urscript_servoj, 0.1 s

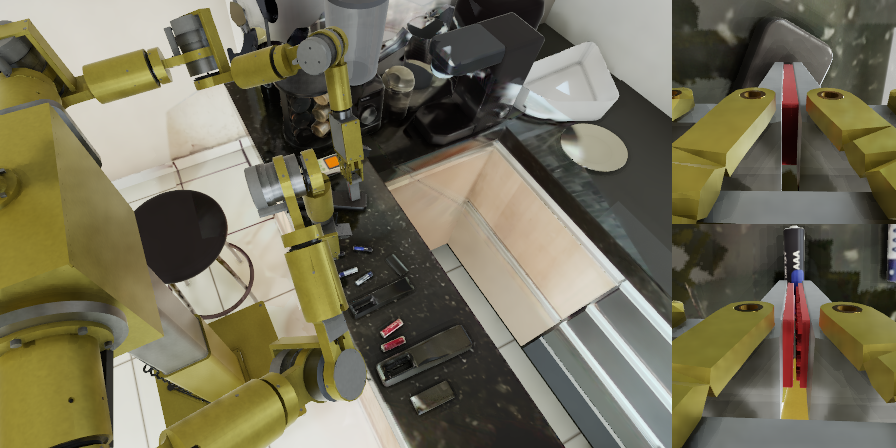R joints -36 102 -153 93 45 -115 -86, 431 -78 25, 10 9 -99, -20 -97 -10, 1. L joints -5 96 144 40 97 100 -43, 558 45 30, -2 -41 -91, -5 -91 41, 0. Camera 269 -454 811, 23 48 -85, 90 -43 0
servoj([-0.6260, 1.7816, -2.6642, 1.6213, 0.7825, -2.0065, -1.4989]) # right
rq_move(252) # right
servoj([-0.0803, 1.6670, 2.5185, 0.6968, 1.6854, 1.7369, -0.7587]) # left
rq_move(255) # left

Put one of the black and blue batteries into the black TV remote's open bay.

rq_move(244) # right
